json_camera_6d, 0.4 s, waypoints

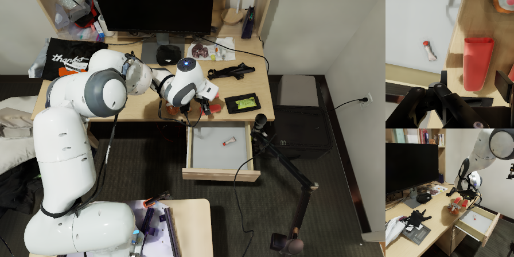R 69 -102 1186, 26 37 89, -24 -87 43, 63. Camera 1080, 0 -45 -89
{"arm": {"position": [0.069, -0.102, 1.186], "rotation": [-0.936, 0.324, 0.139, -0.236, -0.869, 0.434], "gripper": 0.063}}

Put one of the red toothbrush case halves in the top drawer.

{"arm": {"position": [0.074, -0.119, 1.198], "rotation": [-0.927, 0.344, 0.149, -0.249, -0.863, 0.440], "gripper": 0.064}}
